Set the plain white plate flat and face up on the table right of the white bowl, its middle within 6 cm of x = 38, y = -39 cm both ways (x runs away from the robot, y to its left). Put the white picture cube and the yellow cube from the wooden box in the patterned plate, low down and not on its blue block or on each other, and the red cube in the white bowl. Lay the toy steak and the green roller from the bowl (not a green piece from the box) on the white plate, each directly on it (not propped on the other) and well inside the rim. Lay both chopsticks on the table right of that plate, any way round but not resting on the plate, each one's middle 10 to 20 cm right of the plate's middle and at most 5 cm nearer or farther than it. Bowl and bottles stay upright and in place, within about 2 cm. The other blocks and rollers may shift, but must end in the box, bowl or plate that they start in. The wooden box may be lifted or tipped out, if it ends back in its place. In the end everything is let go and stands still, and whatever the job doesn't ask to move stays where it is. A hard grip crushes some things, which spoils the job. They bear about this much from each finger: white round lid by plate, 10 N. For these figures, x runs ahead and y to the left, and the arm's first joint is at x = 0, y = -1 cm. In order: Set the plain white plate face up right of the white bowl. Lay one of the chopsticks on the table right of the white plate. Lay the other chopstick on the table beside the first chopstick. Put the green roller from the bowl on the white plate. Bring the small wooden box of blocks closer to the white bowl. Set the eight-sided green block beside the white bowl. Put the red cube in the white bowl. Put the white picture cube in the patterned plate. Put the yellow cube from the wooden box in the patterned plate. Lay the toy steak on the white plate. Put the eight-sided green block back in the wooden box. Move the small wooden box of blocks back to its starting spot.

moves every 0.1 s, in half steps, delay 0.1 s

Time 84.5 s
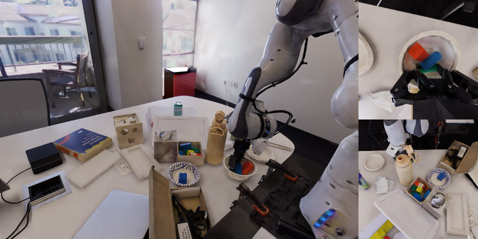C528 R574658419493599492436489424061e595490398

R502498498500500500460
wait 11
R498486498
R496472496
R492456501
R488444505
R490428505
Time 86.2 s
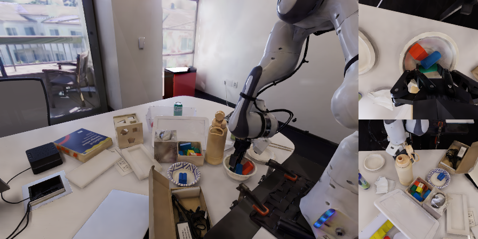C528 R574655419493600493436490423061e595487396

R492416501498502498490
R519412509496510494490
R543414515494518492490
R564426528491524489490
R572440535491528489490
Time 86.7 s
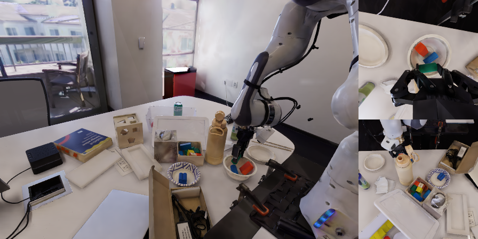C528 R579643423496600492433492426061e597477388

R573452539491528489490
R544468529492522493490
R544484533492522493490
R548496537489524491490
R563502544489526489490
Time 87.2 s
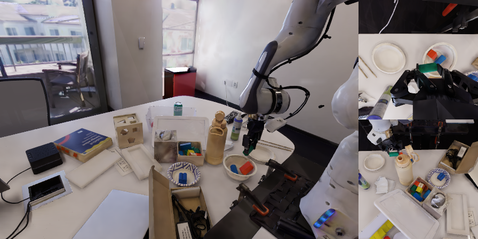C528 R594637429501599489423494436061e599472384

R546504537492522493490
R549514541492522493490
R553524543489522491490
R565532548487526489490
R551530541489520491490
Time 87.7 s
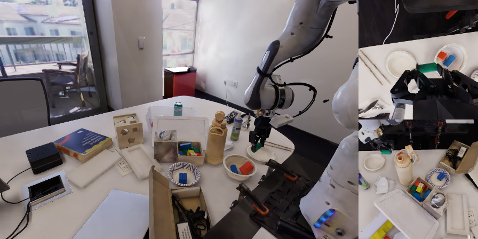C528 R605637435504599485416495446061e600474386

R553534543489520491490
R551536541489520491490
R553534541489520491490
R549532539492520493490
R538530532492516495490
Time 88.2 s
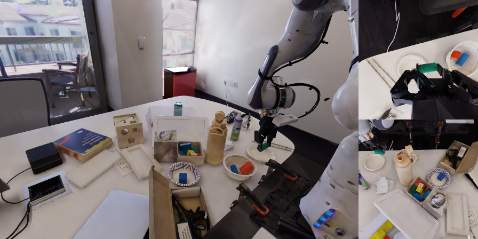C528 R616640440508598481411498454061e601479391

R530526528494514494490
R524524525494512494490
R519522521494512496490
R517520519494512496490
R517518519494510496490
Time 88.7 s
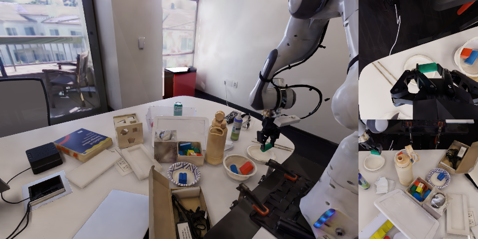C528 R621643443509597479409499459061e602483394

R517518517494510496490
R517518517494510496490
R513516515494510496490
R507516514494508498490
R503514510494508498490
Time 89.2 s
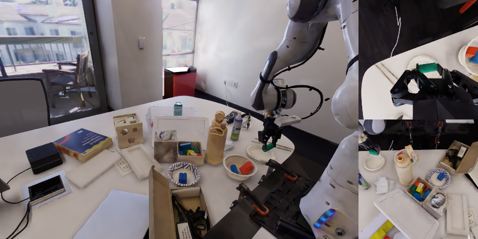C528 R624644445510597478408500461061e602485395

R501512508496506498490
R501510508496506498490
R501510508496506500490
R500510506
R500508506
